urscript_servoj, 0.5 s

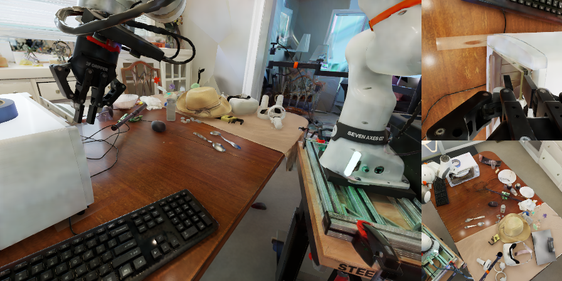R joints 15 23 13 -108 13 146 38, 599 352 209, 12 31 -94, 35 88 33, 19. Camera 248 651 356, 25 -87 -42, -95 -31 8
servoj([0.2687, 0.4094, 0.2301, -1.8902, 0.2244, 2.5428, 0.6705])
rq_move(200)

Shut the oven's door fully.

servoj([0.2854, 0.4062, 0.2146, -1.8742, 0.1910, 2.5191, 0.7078])
